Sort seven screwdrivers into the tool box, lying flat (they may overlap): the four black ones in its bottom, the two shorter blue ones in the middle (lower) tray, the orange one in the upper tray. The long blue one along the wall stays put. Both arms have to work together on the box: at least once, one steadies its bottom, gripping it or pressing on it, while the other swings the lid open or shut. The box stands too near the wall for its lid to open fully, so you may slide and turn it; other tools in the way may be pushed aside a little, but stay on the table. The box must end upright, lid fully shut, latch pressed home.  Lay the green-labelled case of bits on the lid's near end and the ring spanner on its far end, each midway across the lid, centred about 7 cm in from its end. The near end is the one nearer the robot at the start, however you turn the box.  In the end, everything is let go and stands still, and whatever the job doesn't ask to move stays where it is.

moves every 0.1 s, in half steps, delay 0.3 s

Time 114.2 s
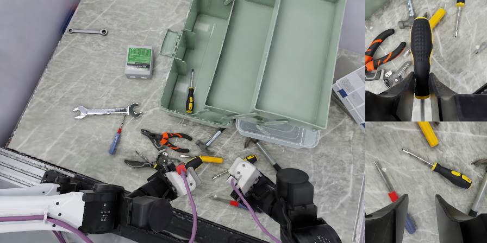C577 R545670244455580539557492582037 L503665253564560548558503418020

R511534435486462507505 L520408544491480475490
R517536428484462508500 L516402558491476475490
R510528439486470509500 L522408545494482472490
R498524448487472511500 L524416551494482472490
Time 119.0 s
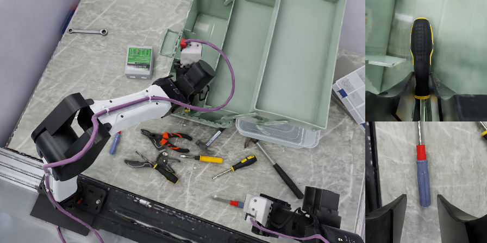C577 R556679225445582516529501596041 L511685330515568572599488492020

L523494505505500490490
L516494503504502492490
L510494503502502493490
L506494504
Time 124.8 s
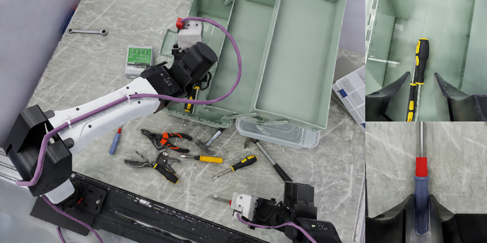C577 R551690227444582512523501597020 L513660331520562576597478491032

R486410533503528501490 L416524426489510517500
R483438519494524502490 L434554440486510520500
R482440528494530502490 L441562442486510520500
R481434543500534500490 L443554440489510517500
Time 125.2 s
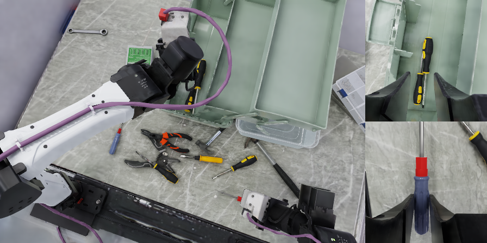C577 R554679230446581522533496594020 L504646325522560577597478490032

R476422557504538501490 L434552428488512515500
R482428557508534499490 L447538440491512512500
R483426565511536500490 L450536441491512512500
R482424568511538500490 L451548439490512514500
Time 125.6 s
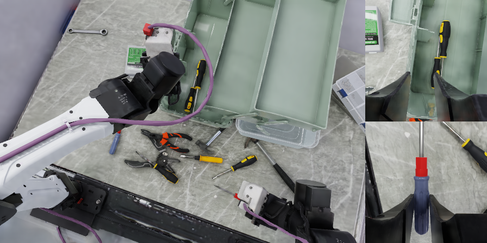C577 R550673232448582523542501591020 L493649316519563575598484489032

R475416574513540500490 L440566426487512517500
R480426569515534499490 L450562437488512515500
R482424570515536499490 L450560437488512515500
R483422572515538499490 L451564439490512514500
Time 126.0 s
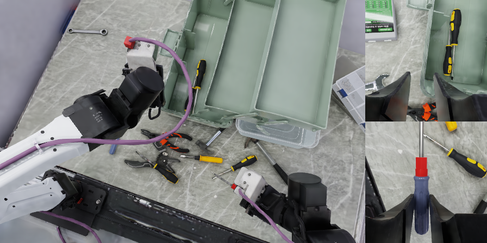C577 R546666238453583529554501584020 L484649309519563575598485487032

R477412580515540501490 L443574429489512517500
R481420572517534500490 L451568439489512517500
R481420572518536502490 L452568443489512517505
R480420571517538500490 L450574443490510519505
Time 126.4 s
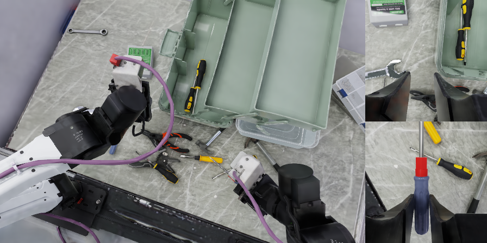C577 R542659245459584536565499576020 L476652300520564574598488484032

R474410577517540500490 L441588434488512519500
R480418569518534502490 L450578441488510519500
R485422567515536501490 L446574445490508519500
R490428563515536501490 L446576445490508519500
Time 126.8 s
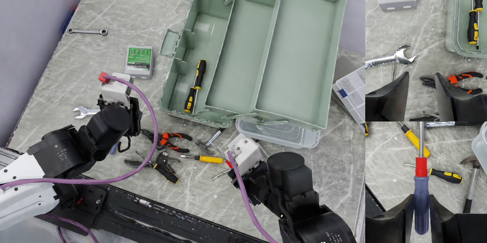C577 R538652253465583543575497566020 L469657292521565573598490481036

R485420571515538499490 L437590435488510521500
R490430561515532501490 L443580446488508521500
R494432568515538499490 L443576448490506520500
R497434575515542499490 L441576447491506522500
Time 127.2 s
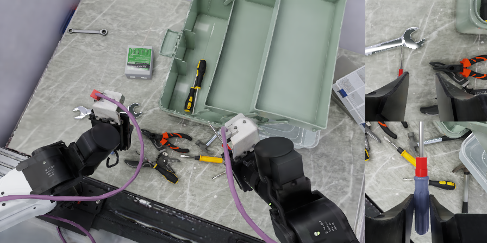C577 R534644261472582549583495555020 L462663284523566572597491477036

R498436577515542499490 L441580447489504523500
R499442587516544498490 L445574454489502523500
R509450590515546499490 L454560465490500520500
R512452583515542499490 L460556472490498520500
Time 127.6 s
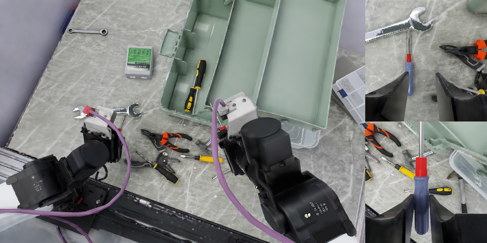C577 R531639270480582554590494542020 L456669277525566571596494472036

R517458590516544498490 L467548478490498519500
R526466591516546498490 L474542486491498516500
R530466591516544498490 L477538489491498516500
R533474599518544498490 L480536490492498513500
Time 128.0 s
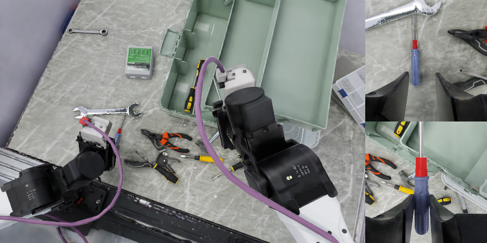C577 R529637282490581558596493526020 L452672273525567570595496471036

R541478598516546498490 L481536490492498513500
R544478601518546496490 L482536491492498513500
R545478603518548496490 L485532493492498513500
R544480601518548496490 L490522495495500510500
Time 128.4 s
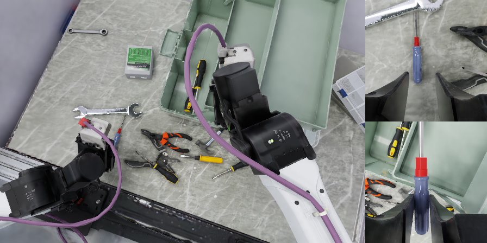C577 R529639294501580560599492510020 L451673272524567570596496471036

R546480594518546496490 L495510498
R547500573516540497490
R548514551513532495490
R544518535513526495490
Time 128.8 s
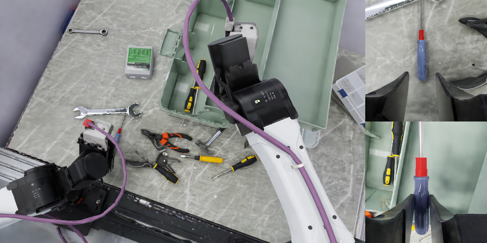C577 R531642309512578561599491492020 L449677271520571568596501471036

R537510533515520495490
R532512531515516495490
R529508528515512495490
R528506526514512497490
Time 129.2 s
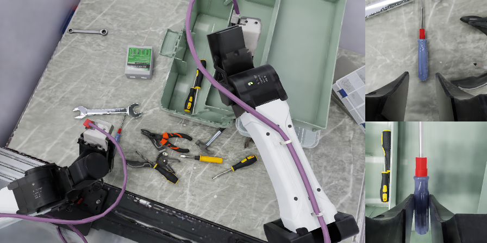C577 R534648315519578559598490481020 L449678271519571568596501471036

R528496524516510497490
R526486527518510498490
R528484524518510496490
R527478522518510496490
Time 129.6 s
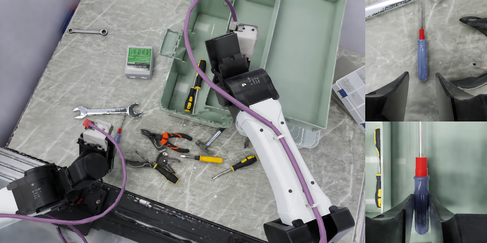C577 R535654315521579558597489479020 L449677271520571568596501471036

R527478522516510497490
R528480518514508497490
R528480518514508497490
R527480516512508498490
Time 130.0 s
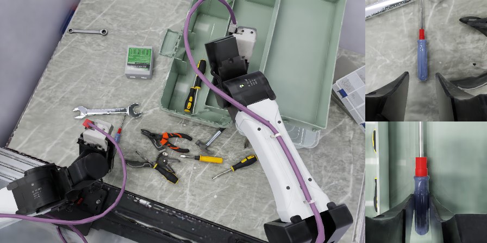C577 R535657316521578559597490478020 L449677271520571568596501471036

R527480516511508496490
R527480516511508496490
R526480514511508496490
R526480512509508497490
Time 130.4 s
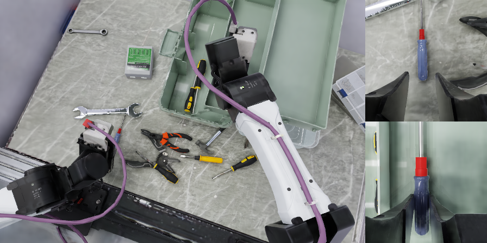C577 R535657316521577560597491478020 L449677271520571568596501471036

R522482509507508495490
R518482504505506496490
R516482503505504496490
R510482503
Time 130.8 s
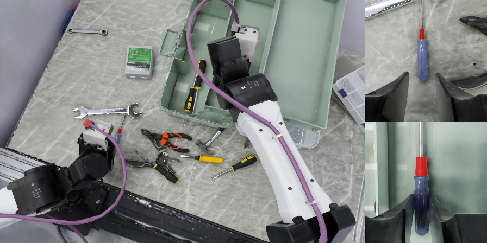C577 R536657318522576562597491476020 L449677271520571568596501471036

R504484501
R501484502
R498484501
R498484501
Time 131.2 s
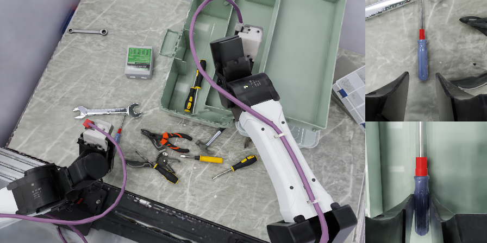C577 R538657318525575561596490474020 L449677271520571568596501471036

R498484501
R498486501
R498486501
R498488501
R498492501
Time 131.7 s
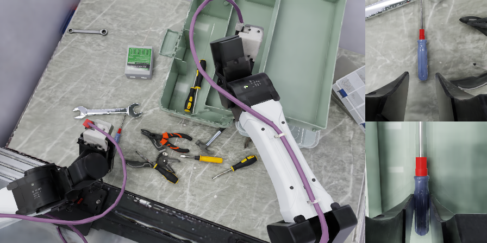C577 R539656318525575562596489474020 L449677271520571568596501471036

hold
hold
hold
R498502501500500500514 L503520508500498500500
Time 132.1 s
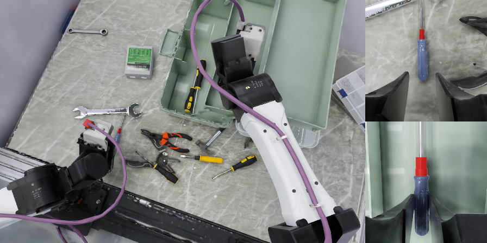C577 R539655318525574563596490474020 L449677271520571568596501471036

R498502501500500500513 L505534513500496500500
R498502501500500500513 L506544517
L510542518499498498500
L516528516
L520520514502502493500
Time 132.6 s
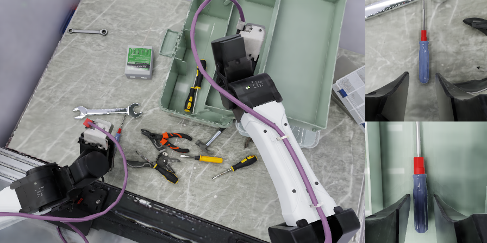C577 R539655318525574563596490474032 L448680272517571568596502473036

L521516512502502493500
L518516509
L513518508
L513518508
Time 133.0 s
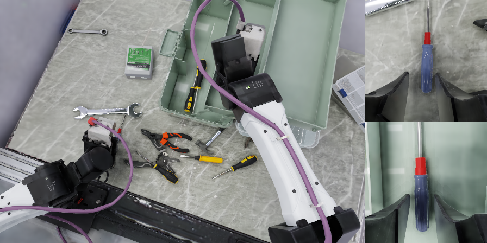C577 R539655318525574563596490474033 L448685274516571568597503475036

L512518509
L513514506
L511508502
L508506499
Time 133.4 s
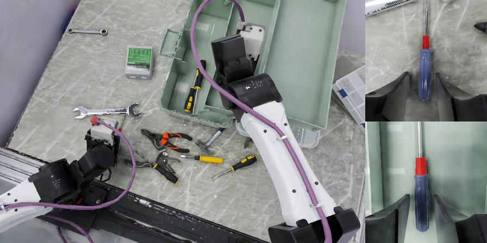C577 R539655318525574563596490474033 L449688275516571569597502476036

L506506498
L505506496
L505506496
L503506497
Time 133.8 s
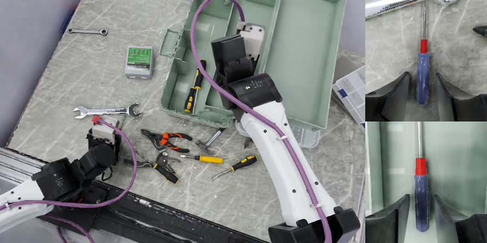C577 R539655318525574563596490474033 L450688276516570569597501476036

L501506497
L499506496
L499506496
L498506494
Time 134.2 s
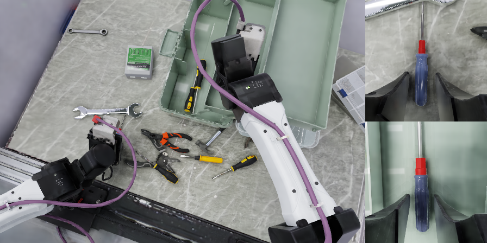C577 R539655318525574563596490474033 L451688277518570569597500475036

L496506495
R498472501 L496504495496500501464
R494442502 L496506495496500501464
R494416502 L496506495497500503476
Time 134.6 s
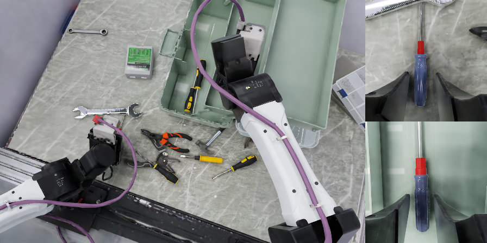C577 R539655318525574563596490474033 L451688277518570569597500474036

R489430474 L494506496497500503484
R486472437488500496500 L494504496497500503484
R485516421479500495500 L494504496497500503484
R476518402483500495500 L493476486
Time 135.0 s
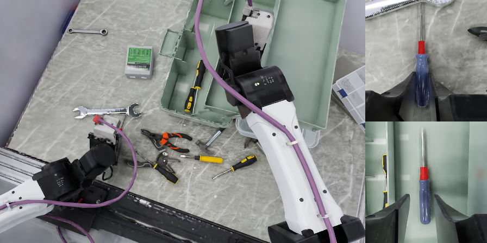C577 R538640321523569569596495473033 L451688277519570569597500474017

R474502401493500498500 L491448474496502501490
R478498395498502501500 L490422465
R482494426 L493422475499500496490
R487500433505504502500 L520418495500498494490
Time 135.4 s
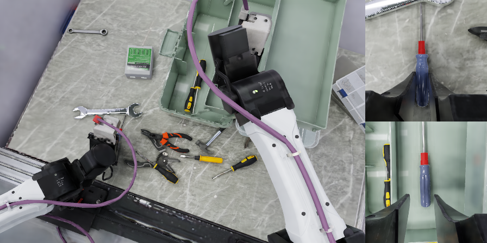C577 R535640313524572565596491474033 L451688276518571568596501474017

R491510433505504502500 L534426507498496494490
R494526417503504501500 L557418516497498492490
R491516433 L559424517502498489490
R500510441508502504500 L569420520505500483490
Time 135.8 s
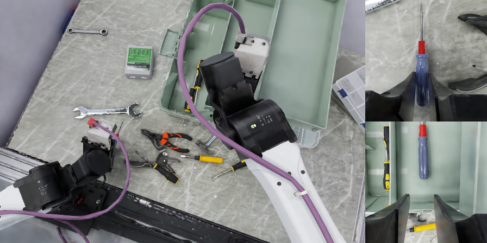C577 R533638300524571566596492473033 L451680271520574565596500471017

R513516440508502504500 L573420521504502482490
R525532426 L583410526502502480490
R517526439503502501500 L576420524504500482490
R522522448505502502500 L576420522504502482490
